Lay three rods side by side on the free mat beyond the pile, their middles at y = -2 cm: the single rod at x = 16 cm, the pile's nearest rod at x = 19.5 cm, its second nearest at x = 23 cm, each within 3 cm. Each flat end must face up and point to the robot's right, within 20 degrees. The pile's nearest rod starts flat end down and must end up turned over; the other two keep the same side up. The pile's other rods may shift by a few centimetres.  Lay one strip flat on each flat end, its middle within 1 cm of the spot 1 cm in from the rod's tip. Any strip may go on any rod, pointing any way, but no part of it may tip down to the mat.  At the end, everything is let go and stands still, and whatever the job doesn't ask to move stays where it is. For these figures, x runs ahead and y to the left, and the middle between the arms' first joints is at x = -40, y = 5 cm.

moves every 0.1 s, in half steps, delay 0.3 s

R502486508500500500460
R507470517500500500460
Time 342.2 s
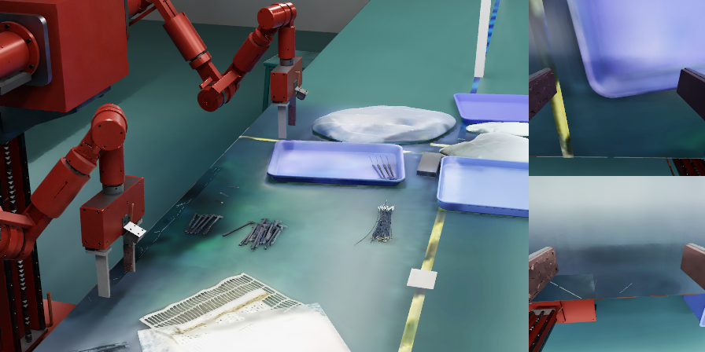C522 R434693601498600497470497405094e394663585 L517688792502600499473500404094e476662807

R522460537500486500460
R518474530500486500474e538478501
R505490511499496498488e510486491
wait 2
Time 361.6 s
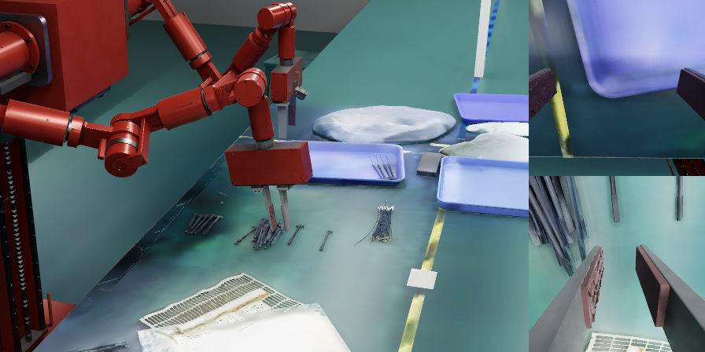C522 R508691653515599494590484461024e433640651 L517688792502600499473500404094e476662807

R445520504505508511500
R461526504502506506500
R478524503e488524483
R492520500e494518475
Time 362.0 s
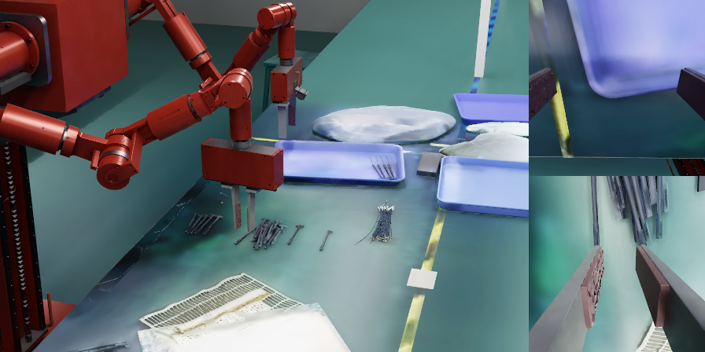C522 R490693655502600500589498454024e430647650 L517688792502600499473500404094e476662807

R499510496
hold
hold
hold
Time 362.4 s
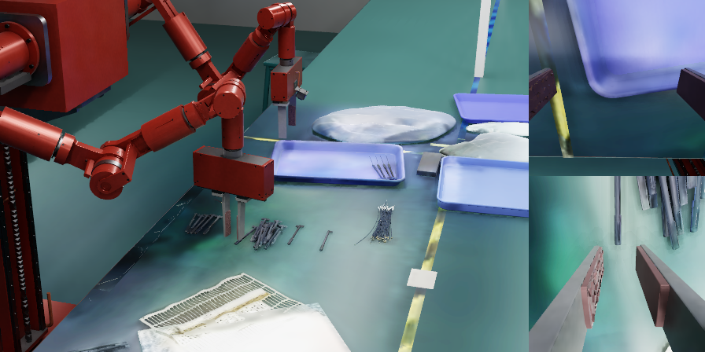C522 R486698656500600500588501452024e428651648 L517688792502600499473500404094e476662807

R504514505500500500493
R505528511500500500493
R503524510
R502514508
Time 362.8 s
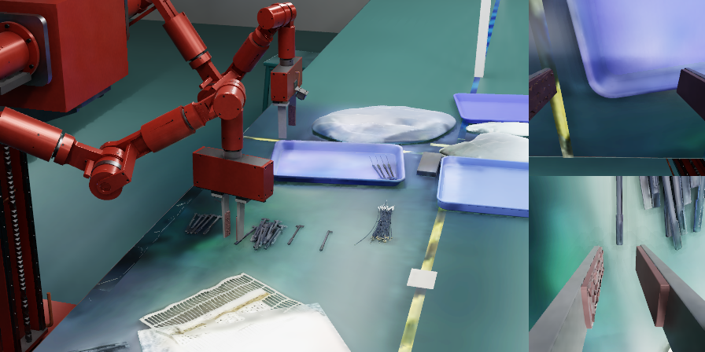C522 R485698656499600500588501452024e427652647 L517688792502600499473500404094e476662807

R503508501e504502480
R502506499e505502475
R501504497
hold
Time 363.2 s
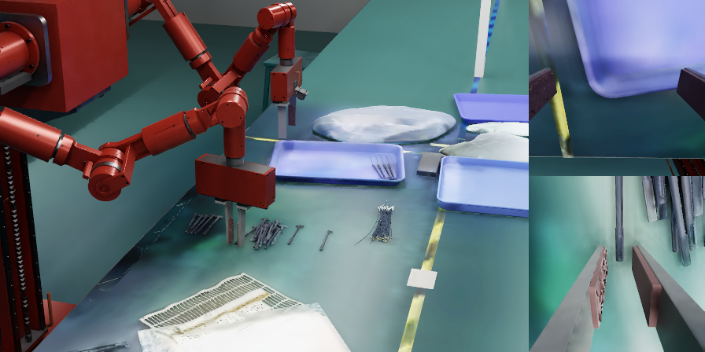C522 R486703658500600501588501452018e427653648 L517688792502600499473500404094e476662807

hold
hold
L499490498500500500460
R500502500 L499480498500500500460
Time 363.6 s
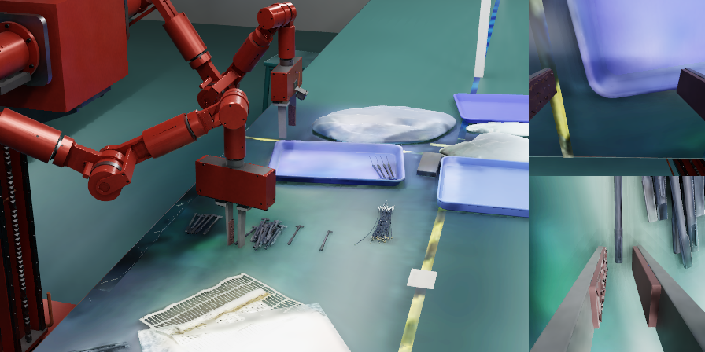C522 R487703658500600500588500452018e427653645 L517688792502600499473500404094e477662807

R500502500500502500482 L498468492496502501460
R500502500500502500483 L496458487490502503472
R494494506 L493452471478506505486
R489484505e504502484 L488450455470510505495
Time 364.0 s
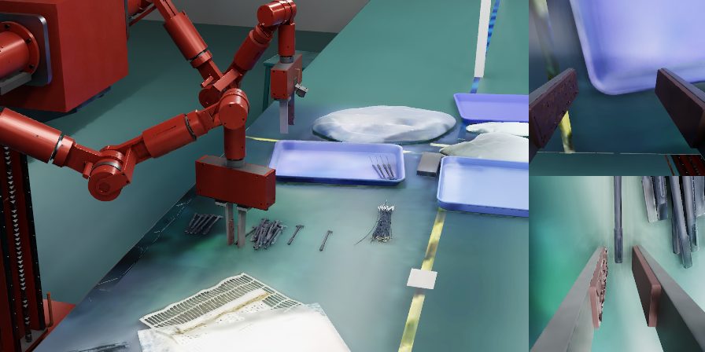C522 R487703658500600500588500452018e427653645 L517686792502600500473500404060e477661807

R488476508e507498481 L482452441464512507500
R487468506 L478454427459512509500
R487460512505500503497 L475462420457512509500e499488471
R487454519508502504497 L472468416457514509500
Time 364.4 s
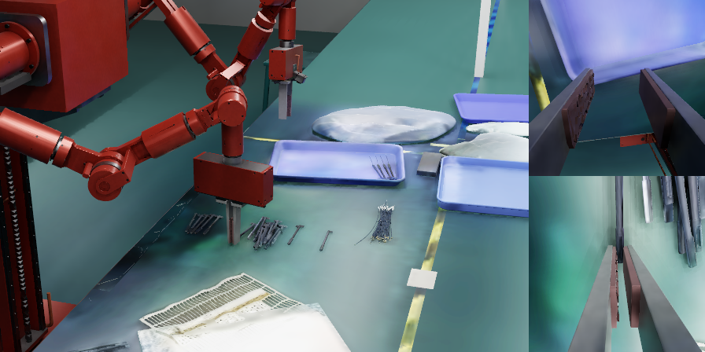C522 R485701659500600500587501451004e427653644 L515675784497598482468482407034e481655800

R488454523522510510497 L472472416457514509500
R487460525536516516497 L472476415457514509500
R487462525539518517497e513484469 L469480413457514509500e477524493
R487464525539516517497e511488467 L469482413457512509500e474532504
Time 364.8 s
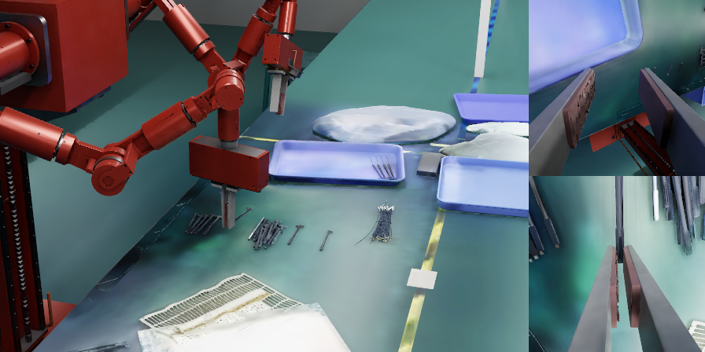C522 R482692662497600506586506450004e429650643 L509667767487587452462451422033e480653793

R487464525538516515497 L468488418457514509500
R486466529538516515497 L468488416457514509500
R486468529539516517497 L467490414457512511500
R486468529539516517497 L467492414457512511500e460538506
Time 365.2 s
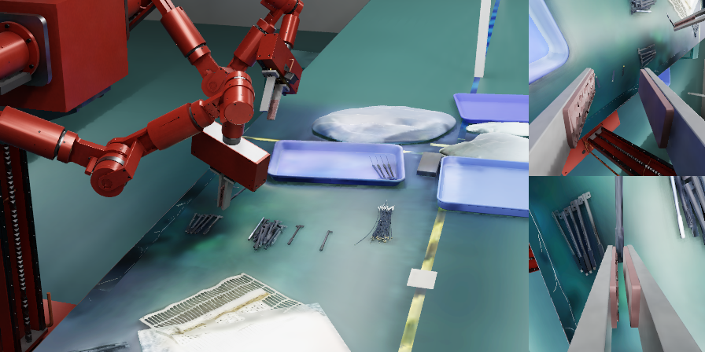C522 R480684668487593536577532445004e432647639 L503663748476565428459426446033e475657789

R485468532539516517497 L466492416457514511500e461540516
R483470534539516517497e484524488 L465496419459514510500
R483472534539516517497e480530489 L467496420459512510500
R485474532539516517497 L468496424459512510500e474518498
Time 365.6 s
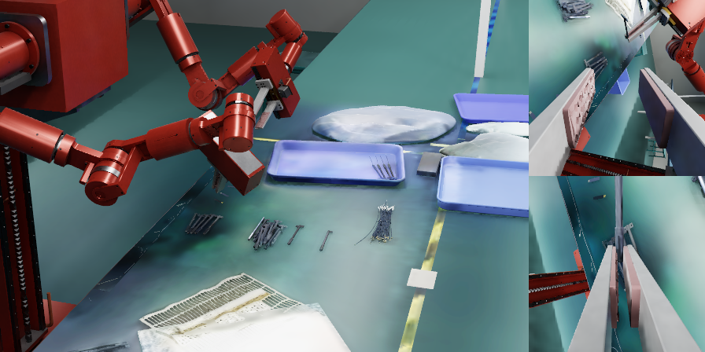C522 R477677675483576563564557449004e431648637 L496660728464536414461410478033e466663785

R485474534539516517497 L471498434475508506500e481518508
R484474536539516517497 L474502443489504504500
R482474537539516517497 L478500455494502502500
R482476537539516517497e456544526 L482500462e490510507
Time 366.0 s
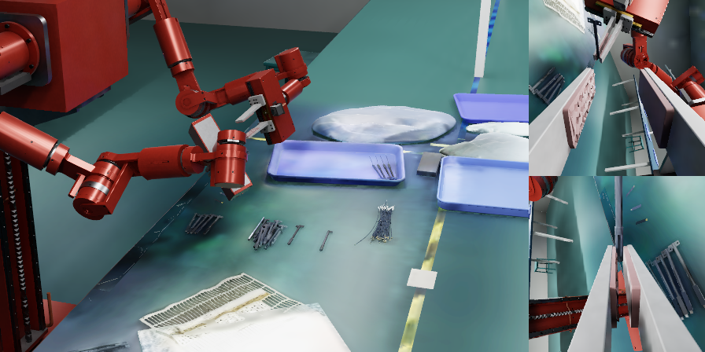C522 R473671682483551584549578462004e426654637 L489660711454508412467406509033e460667784

R485480532529512514497e460536521 L487502473e499514523
R487484527519508509497 L489502485
R492492515509504503497 L496502493
R497498503 Le503504510
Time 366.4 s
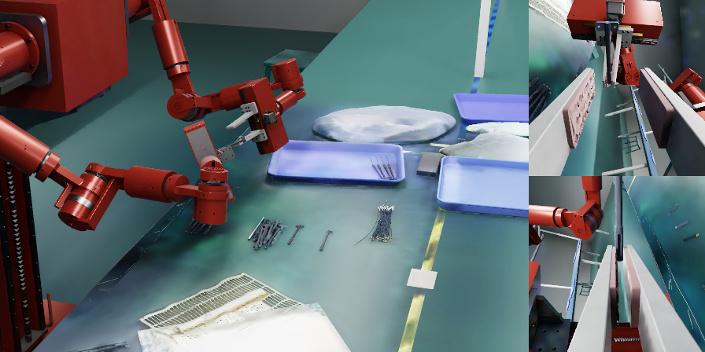C522 R470665690490523597534592481004e419661643 L484659701453503412468406514033e457669783

hold
hold
hold
hold
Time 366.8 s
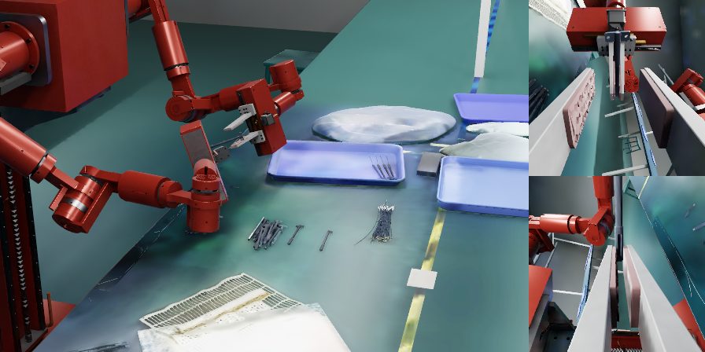C522 R468663693491517598532594486004e416664645 L483659700453503412468406514033e457670785

L495500489
L490500480
L486500475500500500487e498508515
L483500472500500500487e503510522
Re493510483 L487502479500500500495
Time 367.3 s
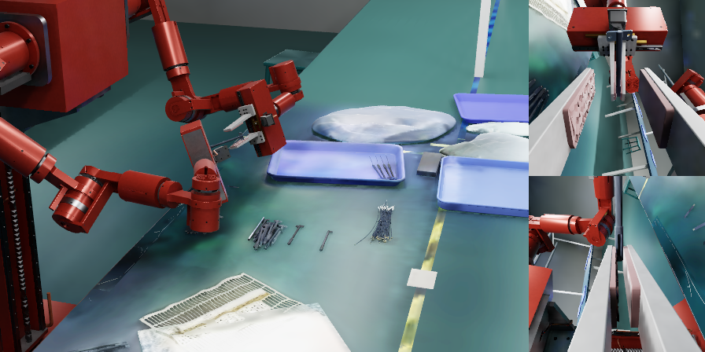C522 R468663693492517598532594486004e416664645 L483660699453503412468406514033e457670785

Re492512481 L491500486
L496500493500500500479e507504517
L499500498500500500479e510504518
L500502500500500500495
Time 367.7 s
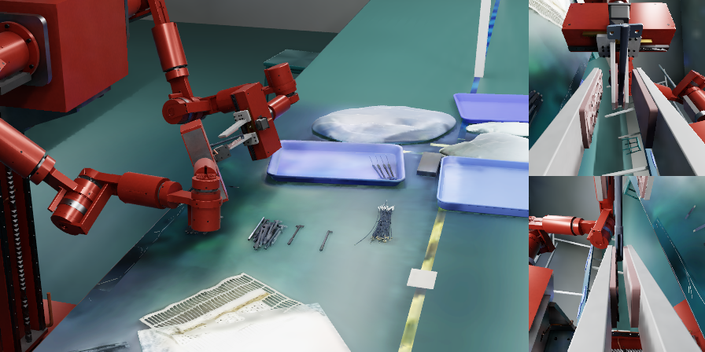C522 R468663692492517598532594486004e416664644 L480660694453503412468406513022e456671787

hold
hold
hold
R500500500500500500517
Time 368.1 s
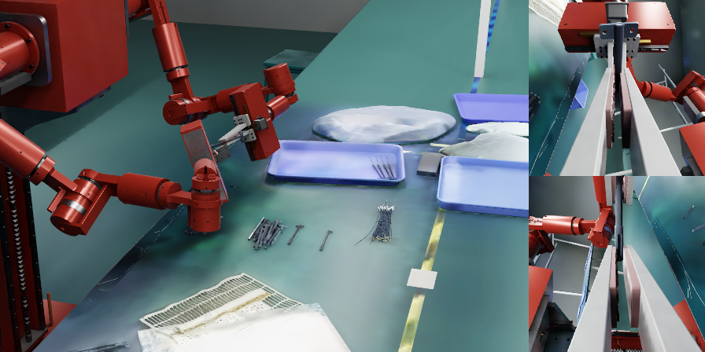C522 R469663692492517598532594486004e416665643 L479660693453503412468406514003e457672788

R500500500500500500517
R500500500500500500507
hold
hold
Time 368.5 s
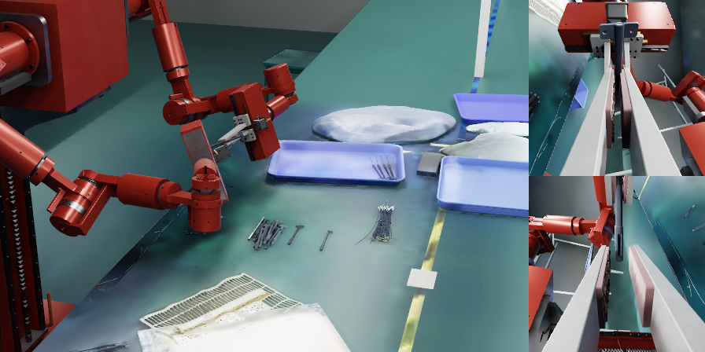C522 R468663692492517598532594486013e416665643 L479660693452503412468406514003e457672788

hold
R500500494
R502498485
R502498472 L508500500e523498526
R503498461 L516500497e533492532
R503504455480500489500e509496455 L530502495507492508498
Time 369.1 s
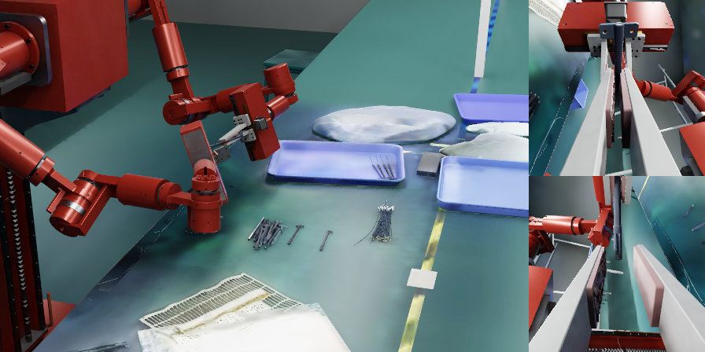C522 R468663692492517598531594486020e416665643 L479660693452503412468406514003e457672788

R502508451460498479500e514490452 L541504490513486515498
R502512451455496476517 L545508484519480521498
R504516453455496476517 L547510483525474528498e505506524
R505522455456498478500 L547512481526472530498e506506527
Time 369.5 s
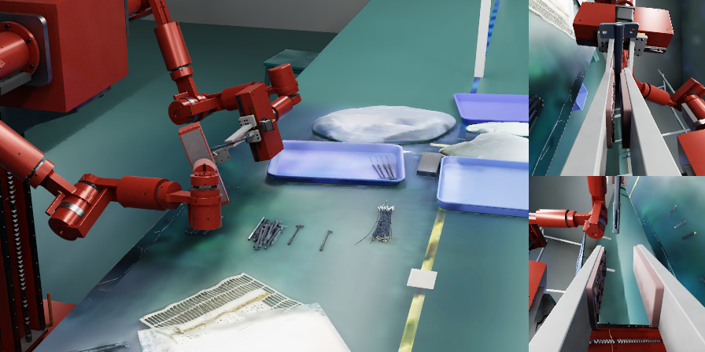C522 R469663683493527596537590477020e417664635 L484660692456504410472404509003e461671793

R503524455456498478500 L547516481523472528498
R504528459455496476500 L544518480523472528498
R505532461455496476500 L544518478525472528498
R505538467456498478500e494504473 L541520477525474528498e516490499
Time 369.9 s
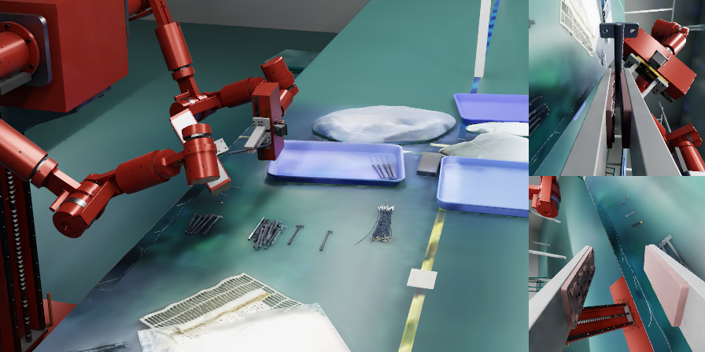C522 R470667673498559581552570450037e420661629 L495662688472514405494401488003e462671796

R508542470456498478500e490508476 L541522477525474528498e523486501
R510544478456496478500 L541522477525472528498
R510544486456496478500 L539524476525472528498
R509538495462498480500 L537526476523474528498
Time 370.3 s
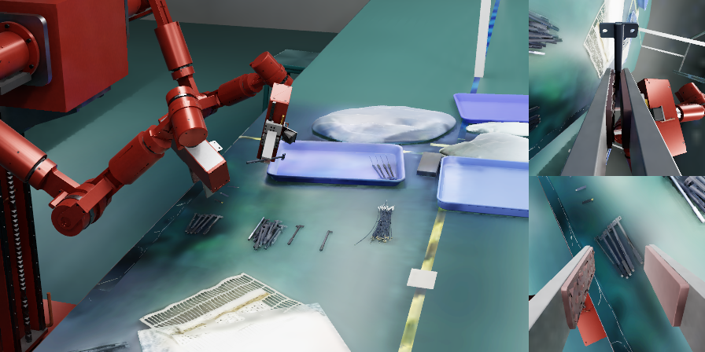C522 R470675665509582556563539433037e420662624 L504667683488527405521407471003e463670793

R509534501467498483500 L537526476523474528498e532468482
R508524504482498491500 L534526475525472528498e539462484
R506514505495500497500 L535528477525472528498
R503508501 L533532477525474528498
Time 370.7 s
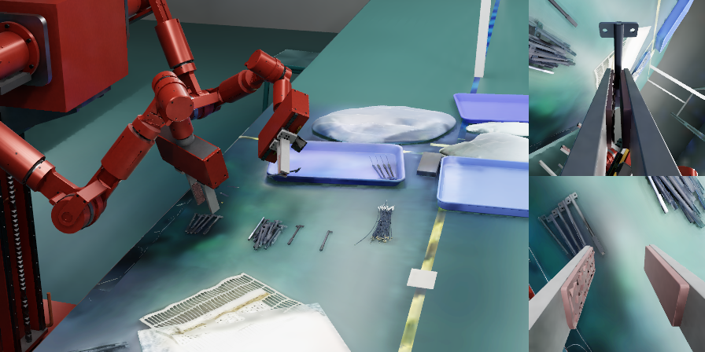C522 R473684662522593529568506427037e418664623 L512673678500544410549422461003e466666787

L528530477525474528498e532442463
L527532479525472528498e538434467
L528536481525474528498
L524540482523476526498
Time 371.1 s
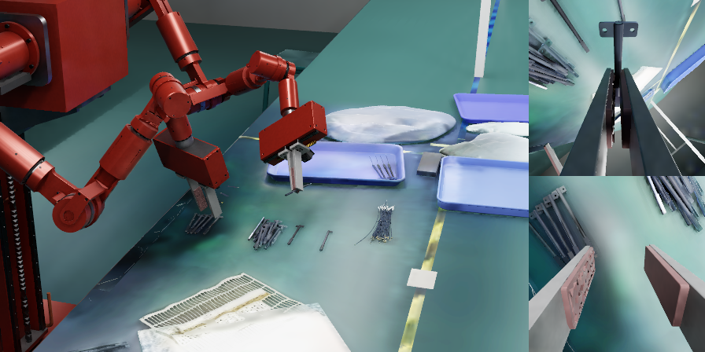C522 R474687663524594524569500427037e417665624 L519680673506562422573444461003e472656780

L519536481520474525498
L512536486513486515498e516430470
L509532489
L505524494
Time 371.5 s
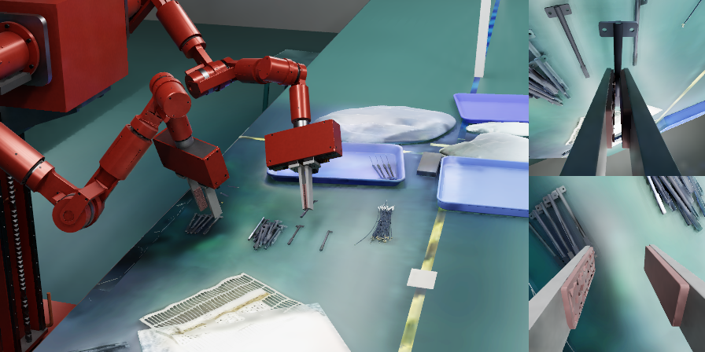C522 R474687663524594524569500427037e417665624 L525690669505577436590468470003e478641770

L502516499e503500503
L502508499
hold
Le499508504
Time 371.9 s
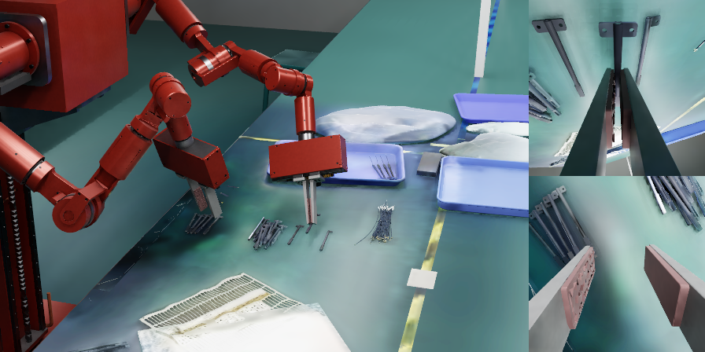C522 R474687663524594524569500427037e417665624 L527696667504579439592473472003e480631766

Le499508504
Le499508504
L498502501e502508508
L498504501e505508509
L500504500
L498504501
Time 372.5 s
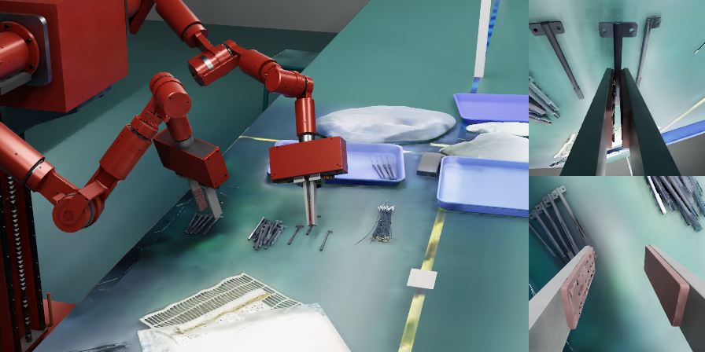C522 R474687663524594524569500427037e417665624 L527697667504579439592473472003e480630766

L498504501e505506511
L498506501
L498506501
L498506501
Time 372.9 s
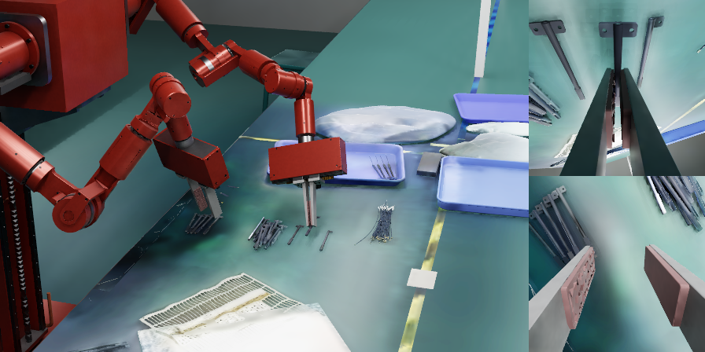C522 R474687663524594524569500427037e417665624 L526697667504579439592473472003e480631766

L498504501e508504512
L498504501e510502514
L499506503
L498506501
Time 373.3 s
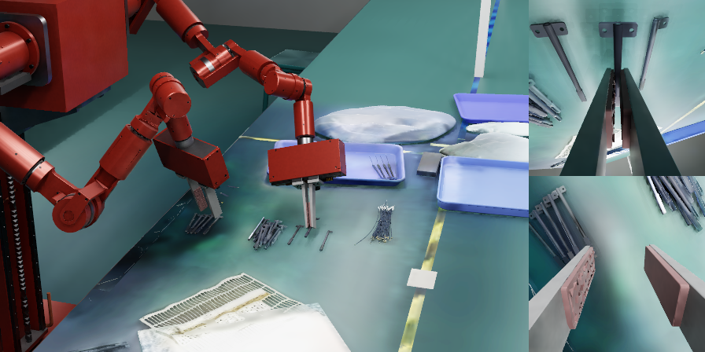C522 R474687663524594524569500427037e417665624 L526698667504579439592473472003e481631767

L498506501
L498504501e505504511
L498504501e507502508
L498506501
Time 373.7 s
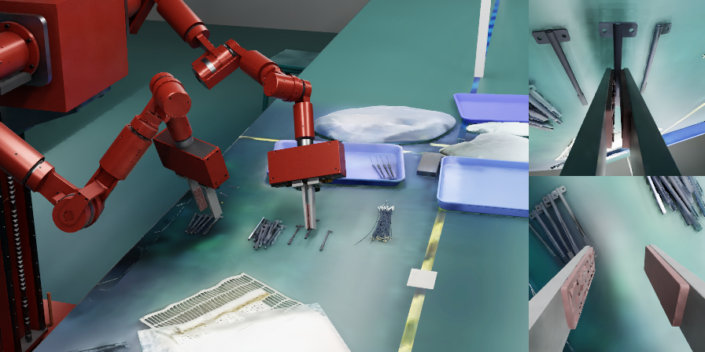C522 R474687663524594524569500427037e417665624 L526699668505579439592473472003e481630768

L500506500
hold
hold
L500504500
